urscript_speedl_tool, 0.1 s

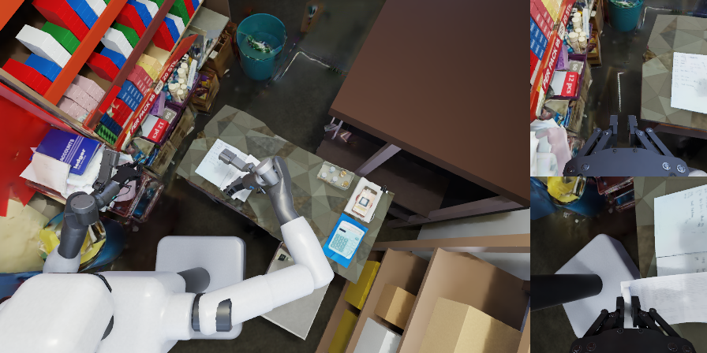R -145 1064 219, -61 79 -4, 49 42 77, 9. L -468 1012 302, 26 63 73, 94 2 -35, 12. Camera 1225, 0 97 24, 100 0 0

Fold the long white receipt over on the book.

speedl(in_tool([0.025, -0.014, -0.043, 0.15, -0.02, 0.05]), a=5) # right
rq_move(255) # right
speedl(in_tool([0.011, 0.027, 0.003, -0.01, -0.13, -0.01]), a=5) # left
rq_move(213) # left
